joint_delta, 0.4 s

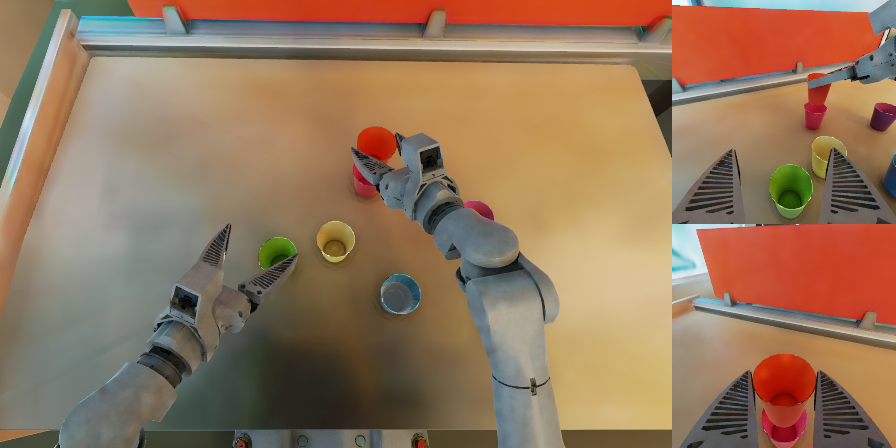R joints -30 -5 -11 -99 2 -57 13, 748 -75 184, 81 32 -50, 37 -93 0, 82. L joints 66 15 -1 -142 -6 63 -19, 547 136 183, 79 -35 -50, -40 -92 0, 119. Base. Camera 352 23 803, 36 -3 -93, 0 -100 3

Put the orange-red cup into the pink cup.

R487500498531499544498487
